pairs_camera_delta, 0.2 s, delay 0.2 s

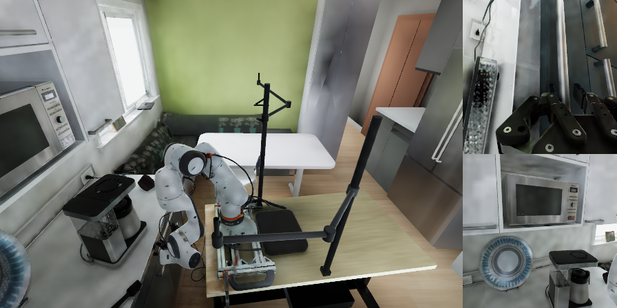R -391 506 1224, -68 10 73, 56 72 42, 34. Camera 976, 0 -87 -50

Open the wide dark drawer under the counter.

position x=-3 y=+2 z=+1 rotation rx=-0.1 ry=+0.2 rz=+0.0 grip=+1
